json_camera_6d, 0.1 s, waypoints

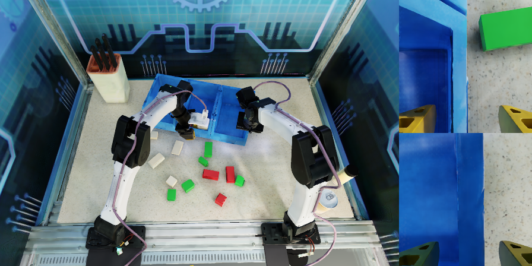R 204 -27 995, 9 18 98, 97 19 -13, 47. L -24 -4 1008, 40 57 72, -23 82 -52, 46. Camera 918, 1 -51 -86
{"right": {"position": [0.204, -0.027, 0.995], "rotation": [0.205, -0.965, 0.162, 0.974, 0.185, -0.126], "gripper": 0.047}, "left": {"position": [-0.024, -0.004, 1.008], "rotation": [0.886, -0.050, -0.462, -0.227, 0.821, -0.524], "gripper": 0.046}}

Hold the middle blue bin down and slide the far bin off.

{"right": {"position": [0.203, -0.025, 1.001], "rotation": [0.211, -0.968, 0.139, 0.974, 0.197, -0.110], "gripper": 0.046}, "left": {"position": [-0.020, -0.008, 1.007], "rotation": [0.884, -0.041, -0.466, -0.219, 0.844, -0.490], "gripper": 0.046}}
